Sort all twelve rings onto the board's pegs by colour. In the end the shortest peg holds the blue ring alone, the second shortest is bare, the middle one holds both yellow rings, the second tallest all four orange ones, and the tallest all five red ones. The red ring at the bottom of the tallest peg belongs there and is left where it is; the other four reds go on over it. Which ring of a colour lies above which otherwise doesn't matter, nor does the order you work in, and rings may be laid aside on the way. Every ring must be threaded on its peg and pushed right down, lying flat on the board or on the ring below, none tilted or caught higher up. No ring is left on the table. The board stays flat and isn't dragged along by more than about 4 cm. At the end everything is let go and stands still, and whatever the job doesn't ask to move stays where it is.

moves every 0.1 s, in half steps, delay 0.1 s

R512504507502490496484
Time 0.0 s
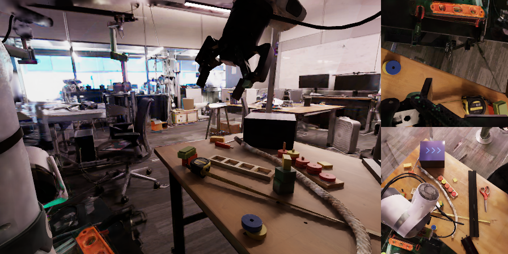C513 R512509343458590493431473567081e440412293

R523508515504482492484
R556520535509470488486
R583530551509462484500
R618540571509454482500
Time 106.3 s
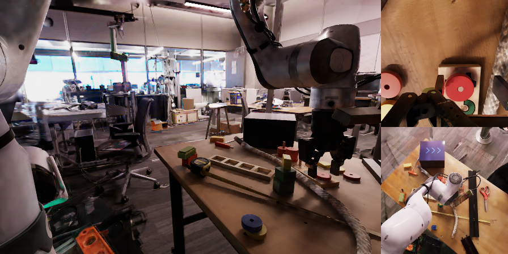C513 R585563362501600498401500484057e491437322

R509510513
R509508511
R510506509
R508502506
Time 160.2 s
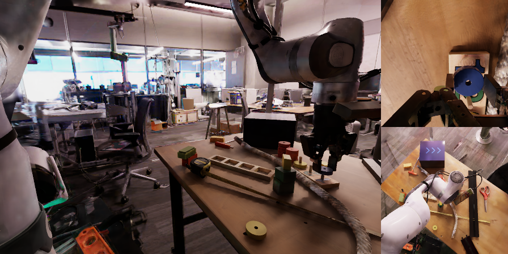C513 R587560364501600500401502487035e490436324

R482488491
R484486491
R488484493
R488482493
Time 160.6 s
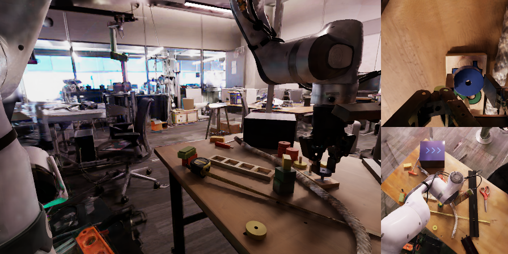C513 R586561364501600500401501487035e489436324

R490482493
R490482493
R490482493
R490482493
R490482493
R490484493
R490488493
R492492494
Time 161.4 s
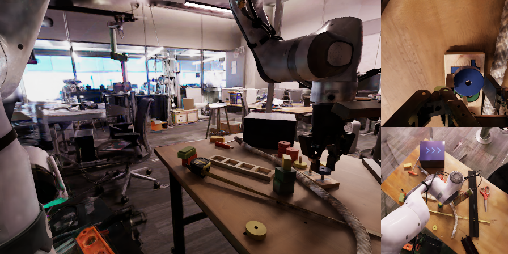C513 R586559364501600500401501487035e489436323

R496498494
R500502494
R502504496
R504502498
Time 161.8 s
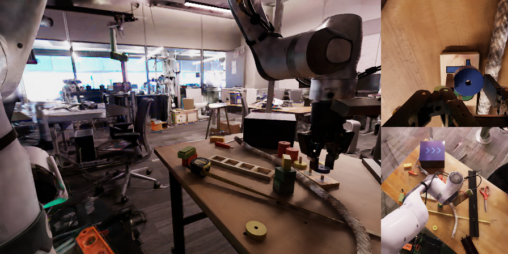C513 R584558363500600500401500486035e488434323

R504502500
R504502500
R504502500
R504502500
R504502500
R504502500
R504502500
R506506502
R506510502
R506514502
R506518502
R508518502
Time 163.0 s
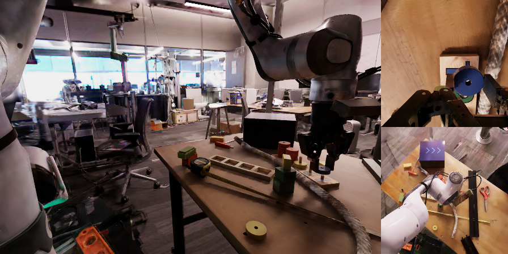C513 R584559363500600500401500486035e488435323

R508516504
R510514505
R512514505
R514512507
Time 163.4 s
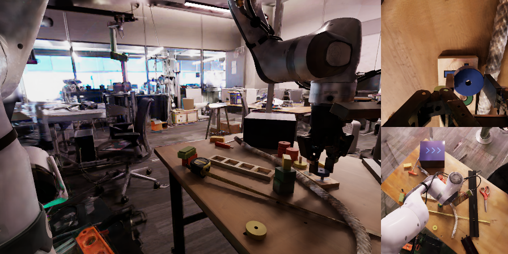C513 R584560362499600499401499486035e488435323

R516514507
R518514507
R518514509
R520512509
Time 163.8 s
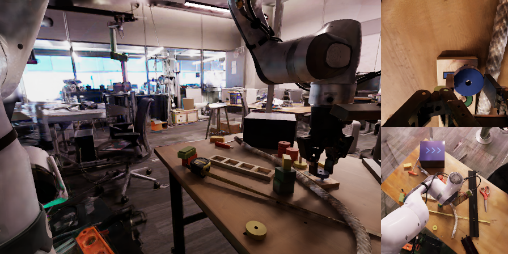C513 R584561362499600499401499486035e489435323

R518510509
R518510509
R518508509
R518508509
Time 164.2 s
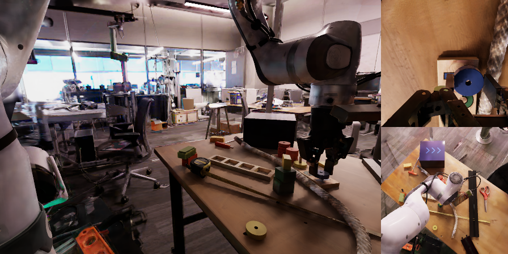C513 R584561362499600499401499486035e489436324

R514508507
R510508505
R506508502
R502508502
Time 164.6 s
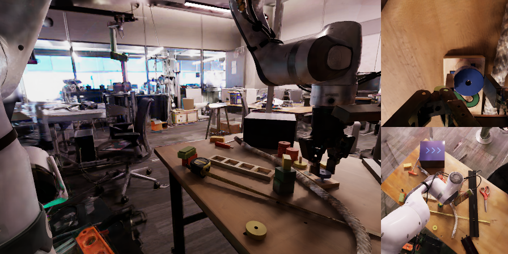C513 R586562363501600499401501486035e490437324

R500504500
hold
R498492502
R498490502
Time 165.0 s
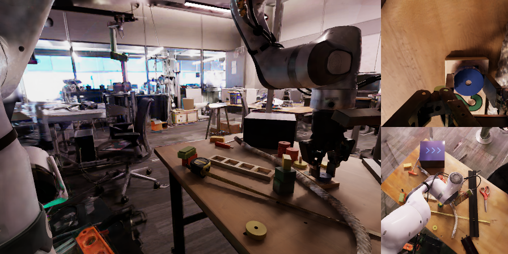C513 R586563363501600499401501486035e490438324

R496492500
R496494500
R494494500
R494494500
R494494500
R494494500
R492496500
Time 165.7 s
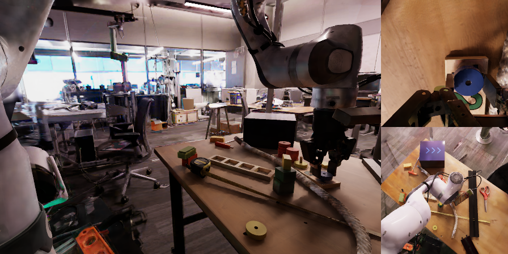C513 R587563363501600499401501486035e490438324

R492498500
R492500500
R492500500
R492502500
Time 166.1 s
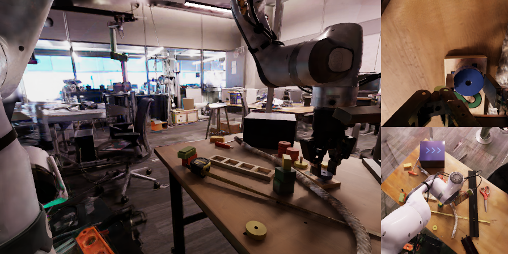C513 R587562363501600500401501486035e490437324

R494500500
R496500500
hold
hold
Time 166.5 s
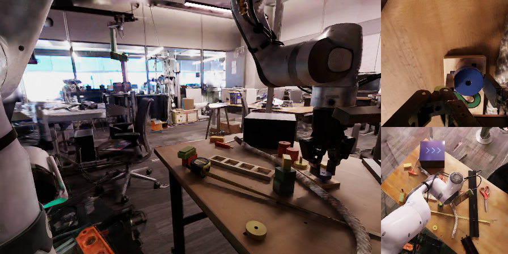C513 R586562363501600500401500486035e490437324

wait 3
R510504503500498500490
R522508503
R524510505
R528512506
R524512505
R522514505
R522514505500498500521
R522512505500498500521
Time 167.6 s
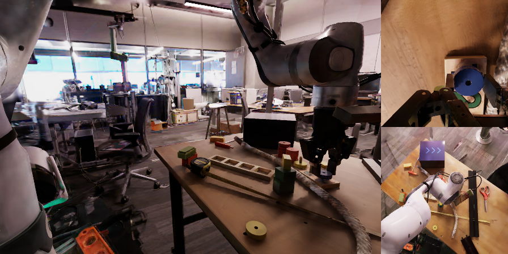C513 R586562363500600500401500487035e490437324

R516498503500498502530
R510484503498498504521
R510444503498498504512
R512404503
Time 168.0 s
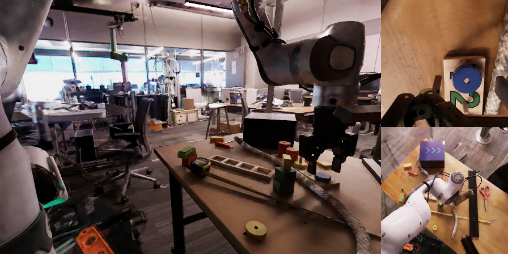C513 R586561363499600499401499487063e490436323

R483384483
R454376461
R418410429500496494500
R389444403501496490500
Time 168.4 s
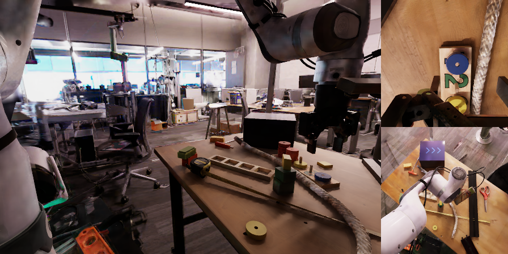C513 R583546362498600501401498487065e483430320

R359476382501494490500
R341494373499494490500
R329498370499492490500
R325496370499492490500
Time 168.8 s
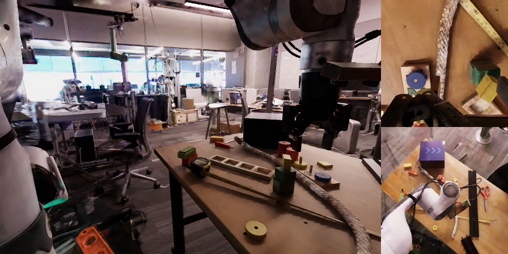C513 R565542348498600501401499488065e467419310

R327492374499492490500
R329490374501492490500
R366520400501492490500
R402552424503492488500
